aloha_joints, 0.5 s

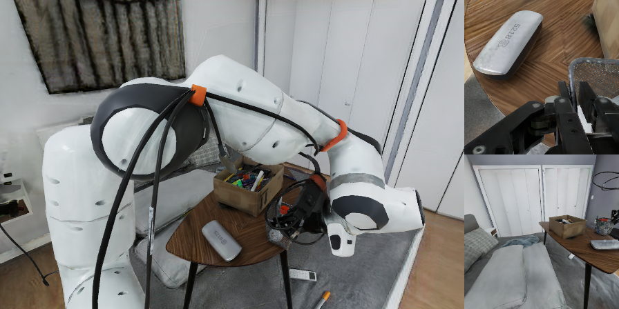R joints -16 8 -26 -120 42 84 28, 417 -131 107, 2 83 -56, 99 6 11, 17. Camera -73 -339 590, 72 53 -44, 58 -81 -3
[-0.283, 0.135, -0.454, -2.096, 0.739, 1.460, 0.493, 0.19]

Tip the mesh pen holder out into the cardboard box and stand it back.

[-0.278, 0.093, -0.447, -2.125, 0.733, 1.490, 0.512, 0.00]
